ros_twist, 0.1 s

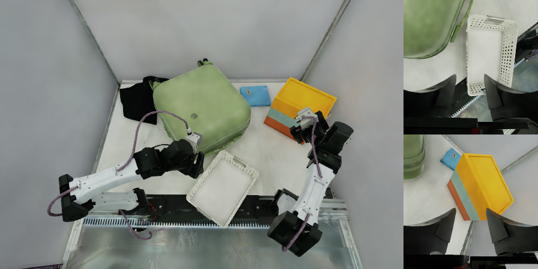R 288 -387 253, 93 17 -33, 33 -77 54, 65. L 126 52 189, 40 -54 -74, -55 -79 27, 61. Camera -161 2 956, 49 3 -87, 1 -100 -3

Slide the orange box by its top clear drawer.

right_twist: {linear: {x: -0.012, y: -0.111, z: -0.012}, angular: {x: -0.51, y: -0.22, z: 0.08}}
right_gripper: {position: 0.065}
left_twist: {linear: {x: -0.053, y: -0.013, z: -0.107}, angular: {x: 0.51, y: 0.03, z: -0.12}}
left_gripper: {position: 0.055}
